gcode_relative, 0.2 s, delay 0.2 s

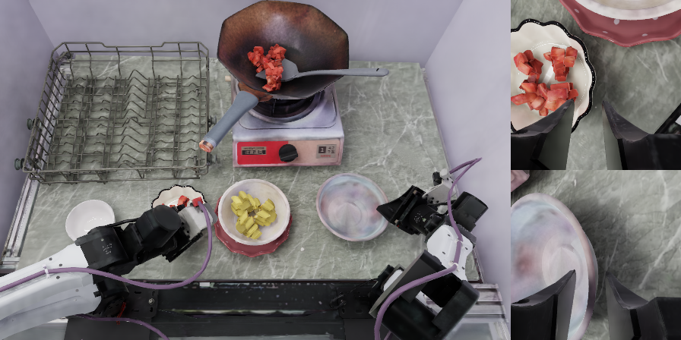R 214 -342 52, 76 28 -59, -13 -82 -56, 29. L 139 147 78, 53 -48 -70, -79 -57 -20, 29. Camera -179 23 956, 48 -4 -87, -1 -100 4

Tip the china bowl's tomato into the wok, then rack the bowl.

T1 G91 G1 X-7.9 Y-2.5 Z7.9 A0.0 B0.5 C-0.5 S36.2
T2 G91 G1 X6.1 Y-5.8 Z-9.3 A0.0 B0.0 C0.0 S28.7
